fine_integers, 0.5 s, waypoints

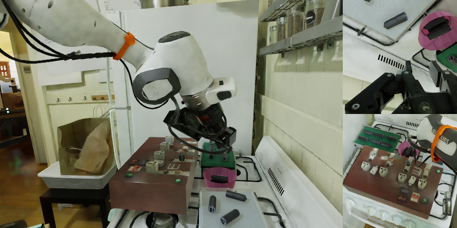R 637 -63 201, 50 13 -86, -12 99 8, 31. Camera 278 -530 420, 38 90 -20, 92 -39 -4
63666,-6304,20066,-1341,26016,1489,3077

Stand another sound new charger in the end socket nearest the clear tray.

55869,-15851,11928,-2647,25367,946,3016
